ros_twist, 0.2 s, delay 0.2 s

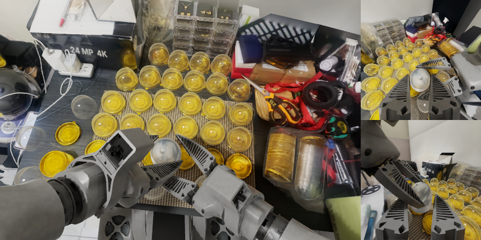R 487 5 102, 59 72 -37, 77 -64 0, 90. L 488 8 124, 44 -46 -77, -73 -69 0, 67. Camera 365 -18 611, 38 -2 -93, 0 -100 2

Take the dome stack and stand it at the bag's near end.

right_twist: {linear: {x: 0.003, y: -0.005, z: -0.006}, angular: {x: -0.01, y: 0.00, z: -0.01}}
right_gripper: {position: 0.069}
left_twist: {linear: {x: 0.001, y: -0.002, z: 0.002}, angular: {x: 0.00, y: -0.01, z: 0.01}}
left_gripper: {position: 0.063}
